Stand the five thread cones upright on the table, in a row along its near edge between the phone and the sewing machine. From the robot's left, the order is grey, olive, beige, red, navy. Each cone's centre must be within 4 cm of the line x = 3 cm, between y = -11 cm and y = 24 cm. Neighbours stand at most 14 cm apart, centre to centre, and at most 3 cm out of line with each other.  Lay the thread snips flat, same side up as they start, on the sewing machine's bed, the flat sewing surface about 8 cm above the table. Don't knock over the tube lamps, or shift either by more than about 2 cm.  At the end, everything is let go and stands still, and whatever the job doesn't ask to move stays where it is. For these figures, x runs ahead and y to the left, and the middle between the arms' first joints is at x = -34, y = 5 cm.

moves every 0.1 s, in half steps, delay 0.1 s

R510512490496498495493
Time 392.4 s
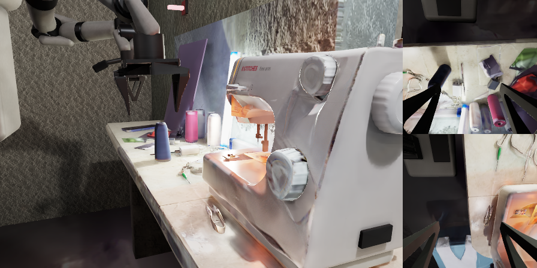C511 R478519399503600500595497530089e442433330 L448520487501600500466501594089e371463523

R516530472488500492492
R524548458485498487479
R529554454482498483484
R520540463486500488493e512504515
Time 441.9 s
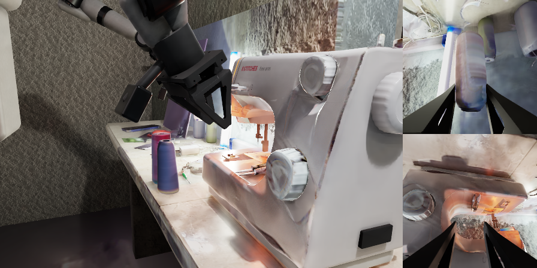C511 R508518362547584527452499587039e430415331 L501519516569572511484499599041e395437517

hold
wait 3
L499508480500506500490e504502498
L495528419502522501490e513506495
L484550339503544502490e525512488
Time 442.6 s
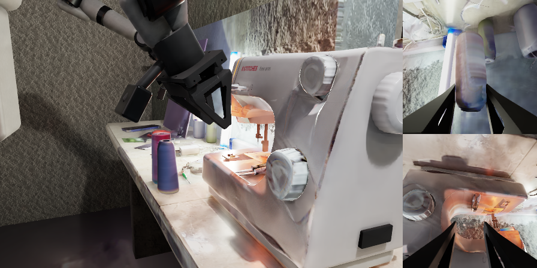C511 R508518362547584527452499587039e430415331 L500521514568572511486498599041e395436516

L469560264502564501490e540516481
L444556230498574499490e546516475
L417544238495574497490e545514473
L400528267493568496490e541510475
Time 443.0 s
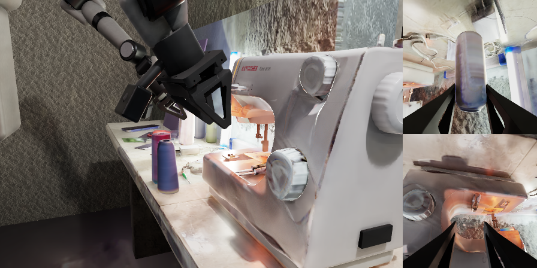C511 R508518362547584527452499587039e430415331 L488534472565574484527497596041e400439513

L405514317492556497490e535506478
L441500385493536496490e523504484
L482494449496516495490e513502492
L502492479498506496490
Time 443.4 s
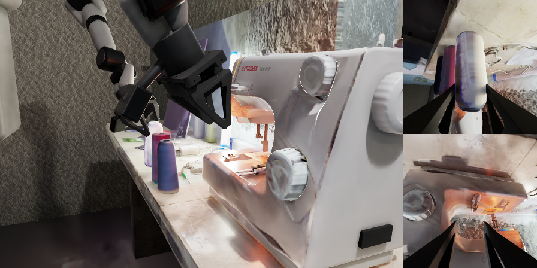C511 R508518362547584527452499587039e430415331 L471538442557573462555500583041e405440510

L506494487
L503496488
L505496486
L505496486
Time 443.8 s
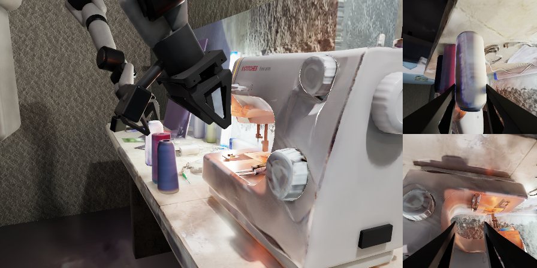C511 R508518362547584527452499587039e430415331 L472537442557572461556500583041e406440510

L502496489
L500498493
hold
hold
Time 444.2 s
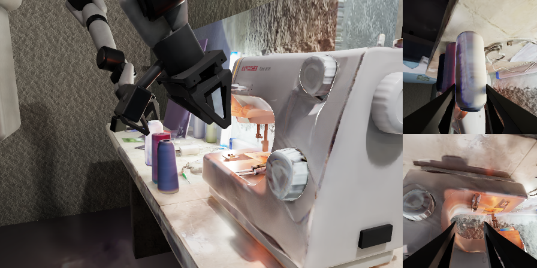C511 R508518362547584527452499587039e430415331 L472537440557572460557500582041e406440510

hold
hold
L499508502502502501490
L498516503
L499522504
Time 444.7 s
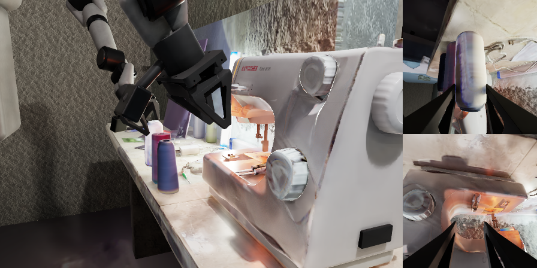C511 R508518362547584527452499587039e430415331 L472537440557572460558500581041e407440509

L498522503
L496520499
L497516501
L497510501
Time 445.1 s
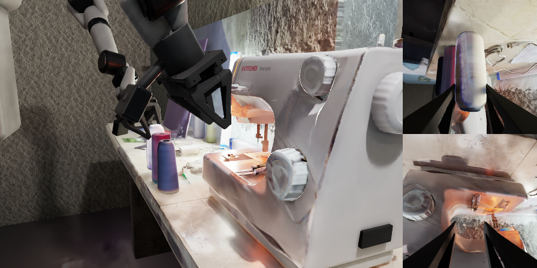C511 R508518362547584527452499587039e430415331 L473540441557572460558499581041e407442509

L497508501
L497506501499500502520
L497506501499500502520e506496495
L498504503500500500518e505494496
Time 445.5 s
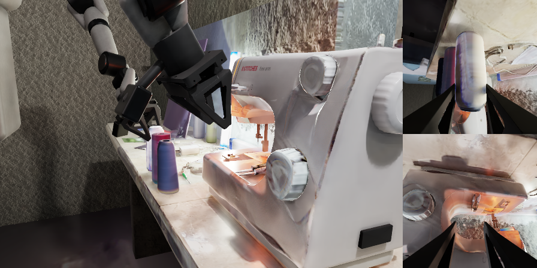C511 R508518362547584527452499587039e430415331 L472541440557571459559500581048e408442509

L495506504501498503505
L504498505
L504500505
L502500504
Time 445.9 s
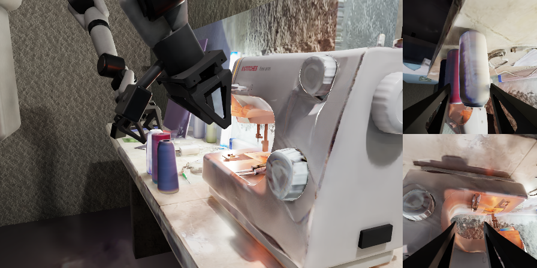C511 R508518362547584527452499587039e430415331 L471542440556572459559501581059e408442508

L494484508
L487466513
L497452529
L510450546
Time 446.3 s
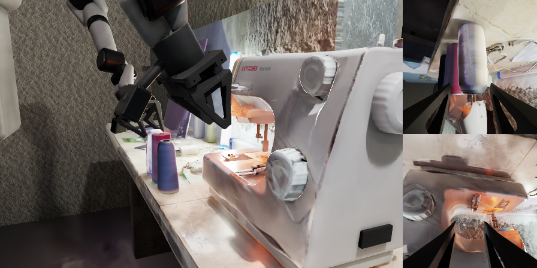C511 R508518362547584527452499587039e430415331 L471537441557571459559501581059e407439509

L519454547502498501509
L520460538501498498509
L510480521500500500506
L500494510
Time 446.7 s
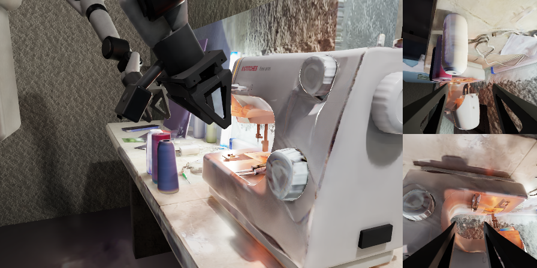C511 R508518362547584527452499587039e430415331 L475529448557572460559500581066e403432510

L497500505
L499500504
L498500506
L499500504
hold
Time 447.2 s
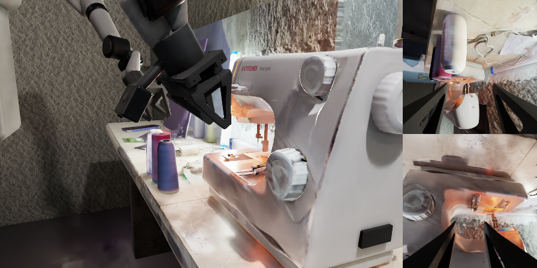C511 R508518362547584527452499587039e430415331 L474529449556572459559500581067e403431510

hold
hold
L518500517501492498500e499504502
L563502564502474497500e501514506
L613504633504452493500e503528509
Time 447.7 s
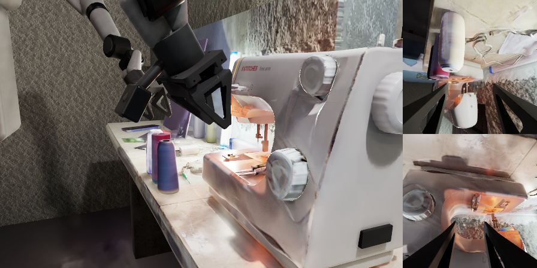C511 R508518362547584527452499587039e430415331 L478527451558571461556500583067e403432510

L632512701505432496500e501540513
L615518740503420499500e500548514
L581524758499416502500e498548513
L535532744495422504500e497546512
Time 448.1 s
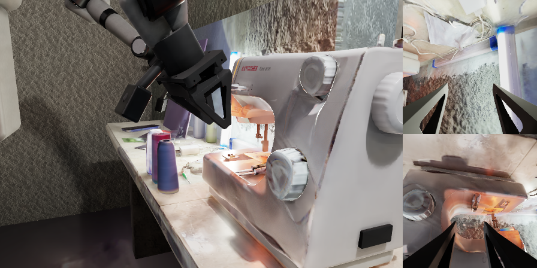C511 R508518362547584527452499587039e430415331 L505526492573569495510497599067e403438512

L499534700494436505500e493538510
L484530622496460507500e496526507
L486522546498484506500e499514502
L492514504
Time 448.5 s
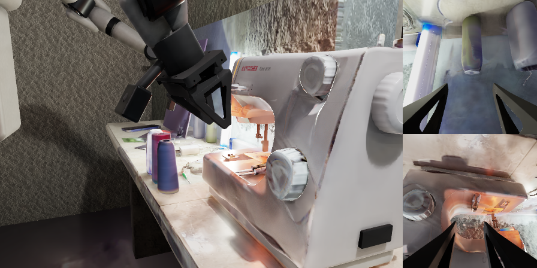C511 R508518362547584527452499587039e430415331 L507529527568570520473499596067e402444514

L498508496
L499506497
L499506497
L501506496
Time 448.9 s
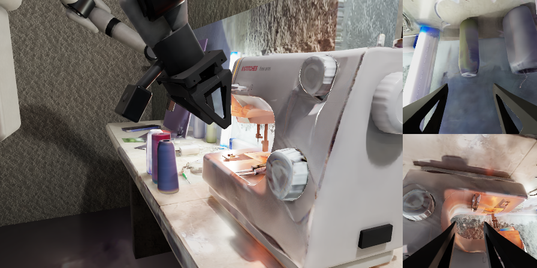C511 R508518362547584527452499587039e430415331 L506530528567571521472499596067e402444514

L501504496
L501502496
hold
L502500497
L502500497
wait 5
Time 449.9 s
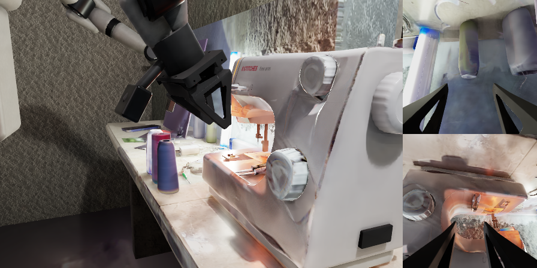C511 R508518362547584527452499587039e430415331 L506530528567571521472499596067e403445514

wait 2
L504510501e505506496
L514530505e522522489
L524552507e540538477
L527564504e549544468
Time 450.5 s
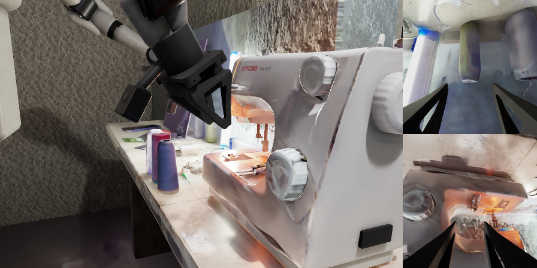C511 R508518362547584527452499587039e430415331 L508534528567572521471499596067e405447513

L526560494e545542465
L518540488e530528474
L508518491e512512489
L506500499
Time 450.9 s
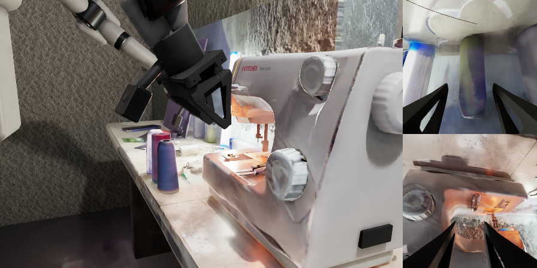C511 R508518362547584527452499587039e430415331 L512544528566572520471500596067e413454507

L502496504
L501496506
L502496504
L502496504
L501496503
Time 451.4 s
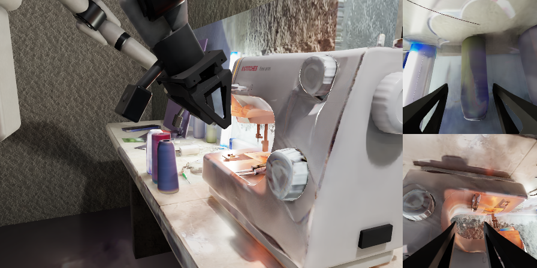C511 R508518362547584527452499587039e430415331 L512544527567572520471499596067e413455507

hold
hold
hold
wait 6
L499500502500500500460
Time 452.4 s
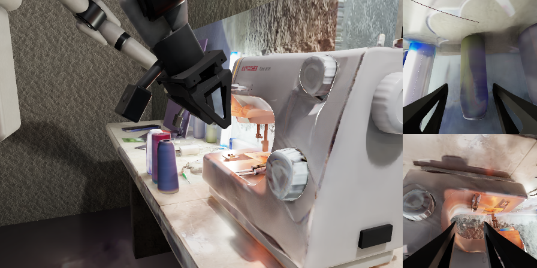C511 R508518362547584527452499587039e430415331 L512544528567571520471499596067e413455507

L499500504500500500460
L499500502500498500460
L500500500500500500464
L501500503500498500464
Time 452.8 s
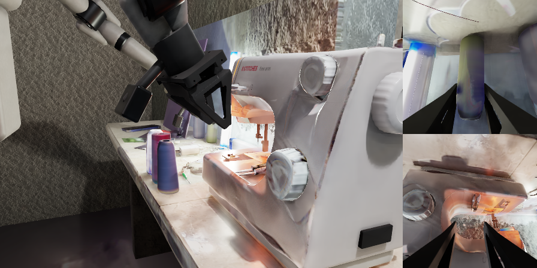C511 R508518362547584527452499587039e430415331 L512544528567571520472499596037e413454507

L498500503500498500464
L497476501
L496452502
L471428497
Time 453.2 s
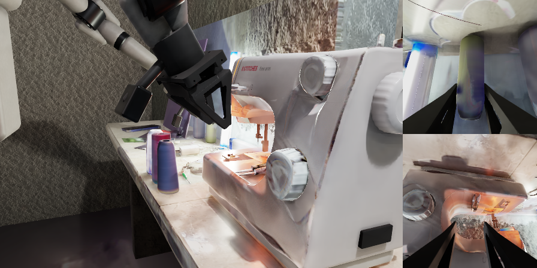C511 R508518362547584527452499587039e430415331 L511543527567572520472500596037e411452508

L447412496
L428414495
L422418500
L438430499
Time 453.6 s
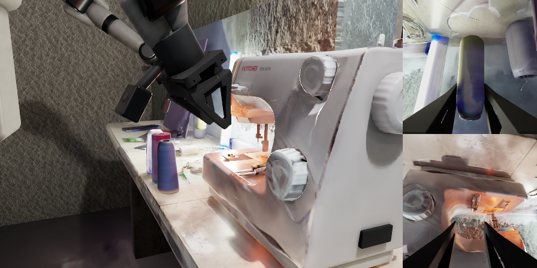C511 R508518362547584527452499587039e430415331 L500529522566572519473500596037e400439514

L454442500
L476466503
L492486504
L499498504
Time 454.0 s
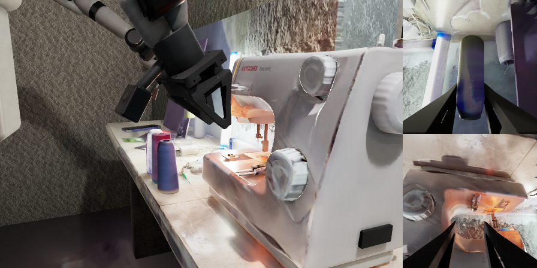C511 R508518362547584527452499587039e430415331 L492520522567572520472500596037e391430516

hold
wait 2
L496510473502508501490e503500499
L485538398506532502490e513506495
L463566298508560503490e527510489
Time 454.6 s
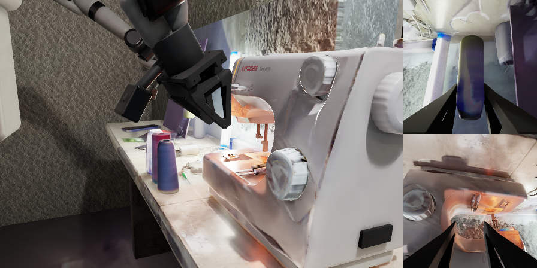C511 R508518362547584527452499587039e430415331 L491521519567571519475498597037e391430516

L435574221501580503490e538514483
L407556210494584501490e542514480
L399528262492572497490e534508482
L426508346492548497490e523504487
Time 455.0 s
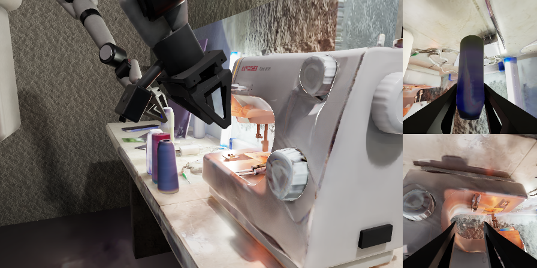C511 R508518362547584527452499587039e430415331 L474535471567573485525498597037e396432513

L474498432495522497490e514502493
L505492479498508496490
L506494492
L502498489
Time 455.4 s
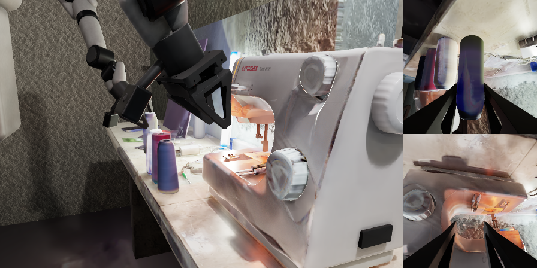C511 R508518362547584527452499587039e430415331 L467536458564572474537501593037e398433512

L502500489
L502500489
L501500491
L501500496
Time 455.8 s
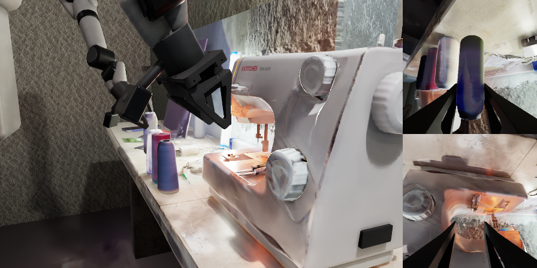C511 R508518362547584527452499587039e430415331 L467536457564572473539501592037e398433512

hold
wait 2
L500520500
L499540502501500498490
L497542501
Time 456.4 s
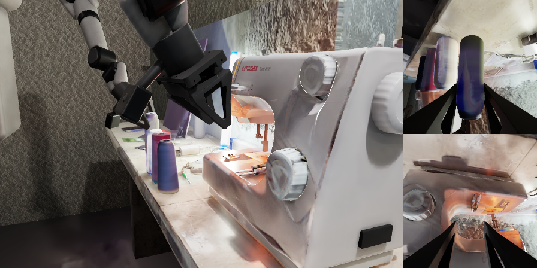C511 R508518362547584527452499587039e430415331 L468537457565571472540499592037e399434512

L493534496
L497520498
L498514499
L500508500
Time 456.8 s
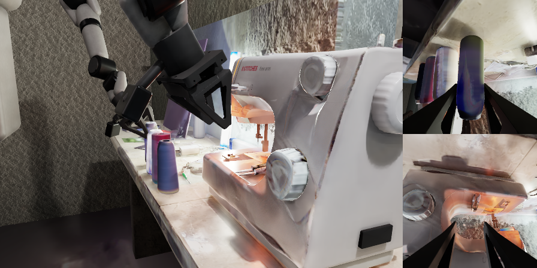C511 R508518362547584527452499587039e430415331 L468543457564571472540500592037e401438512

L500504500
L500502500500498500520
L500502500500500500520
L500502500500498500518
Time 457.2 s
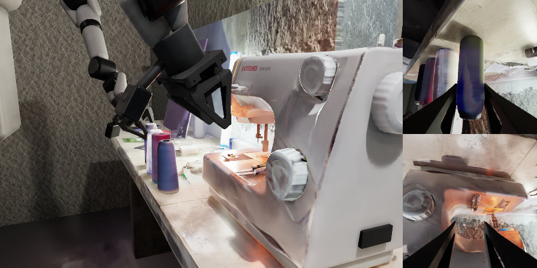C511 R508518362547584527452499587039e430415331 L467543457564571472540500592045e401439512

L500502500500498500505e492508504
hold
L494504505
L492504509
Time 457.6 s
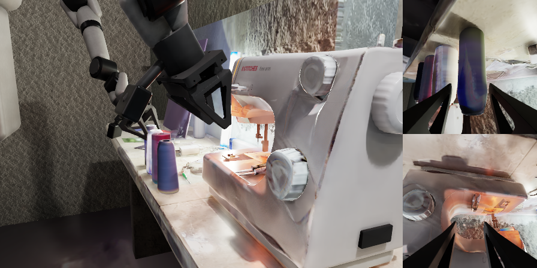C511 R508518362547584527452499587039e430415331 L469543456565570472540499592055e401439512

L486480510
L480456511
L487446513502500501507
L502442511501500498507
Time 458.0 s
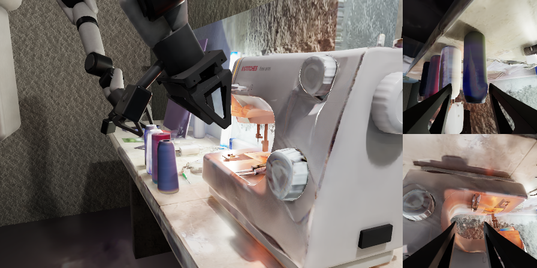C511 R508518362547584527452499587039e430415331 L465539457564571472540500592057e398436513

L502464504
L501488503
L498500503
hold
